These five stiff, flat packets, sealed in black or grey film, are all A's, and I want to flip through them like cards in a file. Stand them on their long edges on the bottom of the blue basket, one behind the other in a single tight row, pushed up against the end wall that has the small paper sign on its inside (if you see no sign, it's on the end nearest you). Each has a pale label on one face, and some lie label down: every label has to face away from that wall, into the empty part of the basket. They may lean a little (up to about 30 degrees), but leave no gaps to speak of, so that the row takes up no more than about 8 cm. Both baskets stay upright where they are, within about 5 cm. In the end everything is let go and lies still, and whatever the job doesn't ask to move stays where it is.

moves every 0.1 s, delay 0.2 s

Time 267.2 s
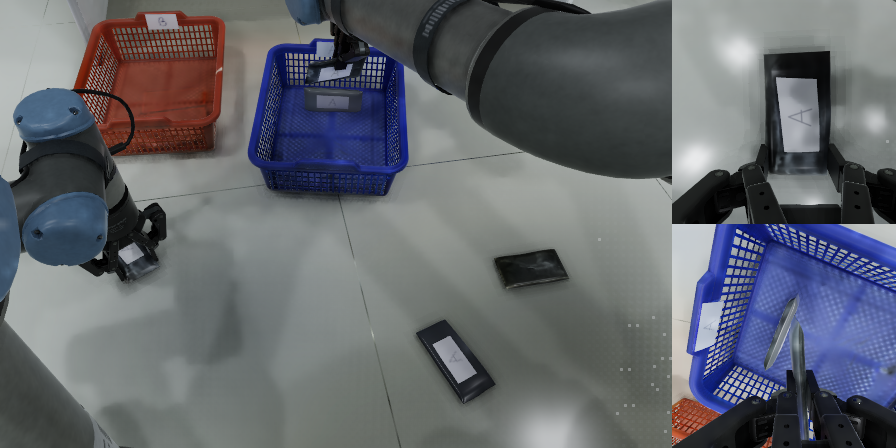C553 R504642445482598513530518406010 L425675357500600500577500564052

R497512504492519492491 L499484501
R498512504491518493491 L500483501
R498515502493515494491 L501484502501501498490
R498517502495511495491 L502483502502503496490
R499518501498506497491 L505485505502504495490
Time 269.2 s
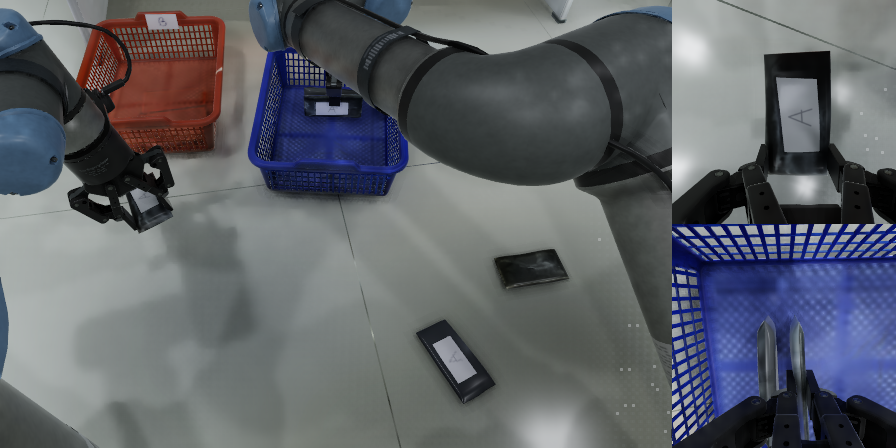C553 R503665447500600501495501400010 L435653366522597505586478546051

R500502500499500500509 L510489508501505495490
R500503500 L509489509501505495490
R500497500 L509489509501505495490
R500490500 L509489509502504495490
R500485500 L509489509502504495490
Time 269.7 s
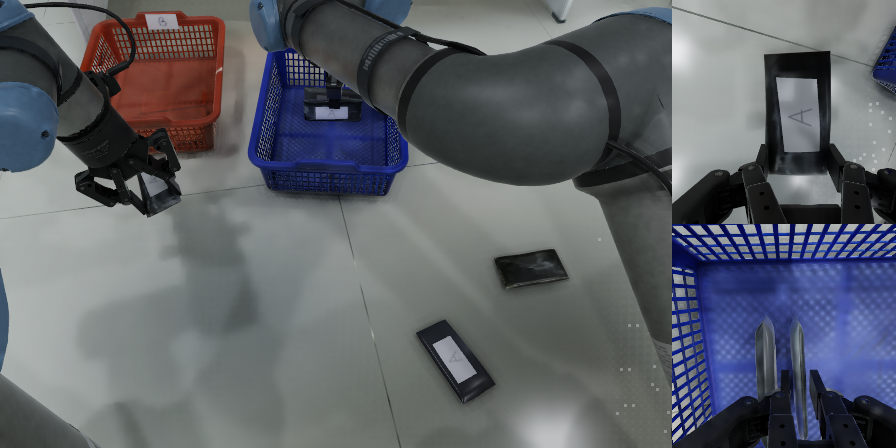C553 R503666447500600500495500400019 L439648370530595505587471540051

R500482500 L510490508502504495490
R500481501502498501526 L510490508502504495490
R500481500502496501526 L509489508502504495490
R501481499504491503525 L509489509502505495490
R502482498505487505512 L509489509501505495490
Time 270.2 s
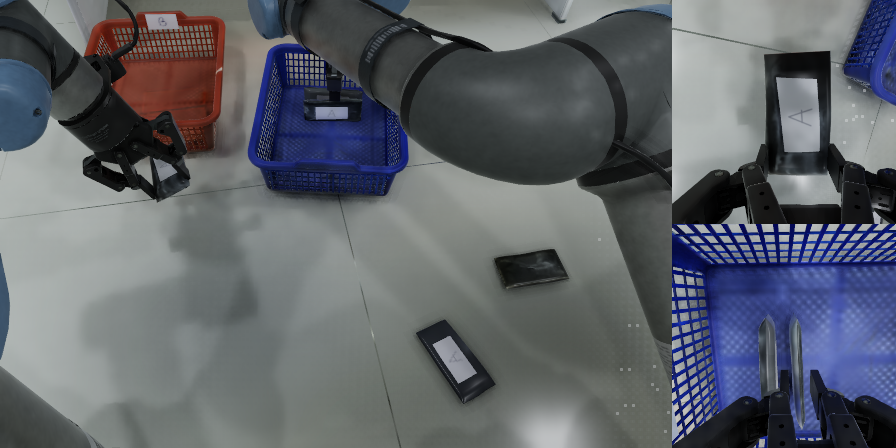C553 R503660447500600500496500400026 L444643374538592506587462533051

R502482497508483507500 L509490509501505495490
R503482497508482508500 L510489508501504495490
R503483496509481508500 L510489508502504495490
R503483496508481508500 L510489508502504495490
R503483496509481507500 L510489509502505495490
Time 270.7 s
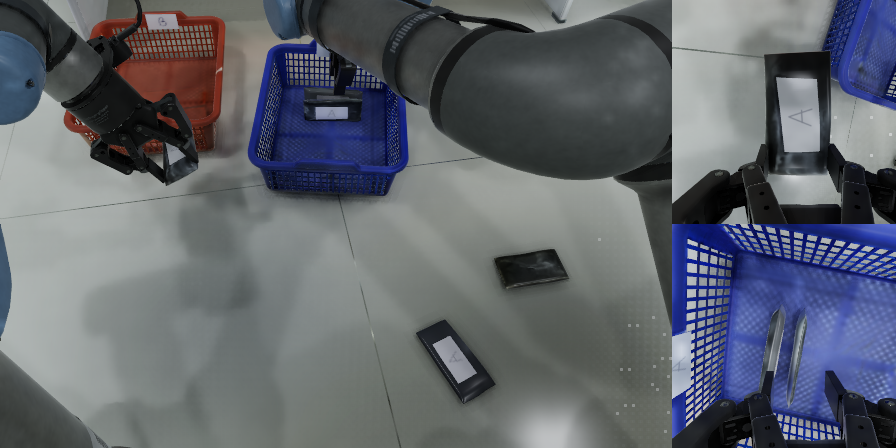C553 R504654446491599508515509402045 L447639377545589505586456526051

R503482496509480508500 L510489509502505495490
R503482496509480508500 L510489509502505495490
R503483496508480508500 L510489508501504495490
R503483496508481507500 L510489508501504495490
R503483496508481508500 L509489508501504495490
